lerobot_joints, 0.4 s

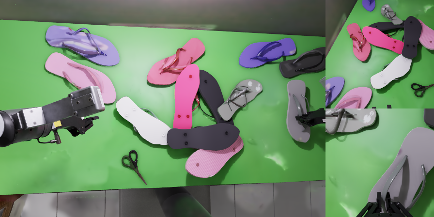R joints 65 77 -104 -82 65 39 34, 324 -410 76, 2 28 -96, 43 -87 -24, 7. L joints -71 93 90 -111 -39 17 -55, 331 287 246, 15 -52 -84, -96 -29 1, 21. Camera 302 203 848, 7 -15 -99, -1 -99 15
{"right_j1.pos": 65.3, "right_j2.pos": 77.4, "right_j3.pos": -103.7, "right_j4.pos": -81.7, "right_j5.pos": 64.7, "right_j6.pos": 39.4, "right_j7.pos": 33.6, "right_grip.pos": 9, "left_j1.pos": -71.1, "left_j2.pos": 93.3, "left_j3.pos": 89.7, "left_j4.pos": -111.2, "left_j5.pos": -38.9, "left_j6.pos": 17.3, "left_j7.pos": -55.0, "left_grip.pos": 29}

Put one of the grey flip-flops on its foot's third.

{"right_j1.pos": 60.7, "right_j2.pos": 72.9, "right_j3.pos": -103.8, "right_j4.pos": -76.2, "right_j5.pos": 66.1, "right_j6.pos": 36.2, "right_j7.pos": 32.8, "right_grip.pos": 0, "left_j1.pos": -71.1, "left_j2.pos": 93.3, "left_j3.pos": 89.7, "left_j4.pos": -111.2, "left_j5.pos": -38.9, "left_j6.pos": 17.3, "left_j7.pos": -55.0, "left_grip.pos": 31}
